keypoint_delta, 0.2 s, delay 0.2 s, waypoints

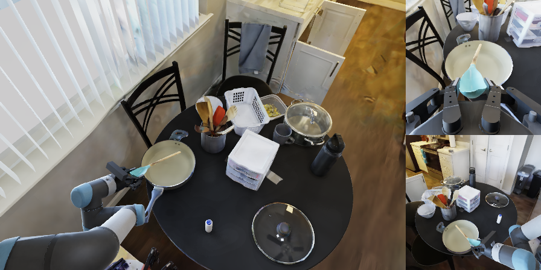R -291 1050 560, 47 62 64, 79 4 -62, 43. Camera 1231, 0 81 59, 100 0 0

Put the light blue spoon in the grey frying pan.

R504521508531502475468499523
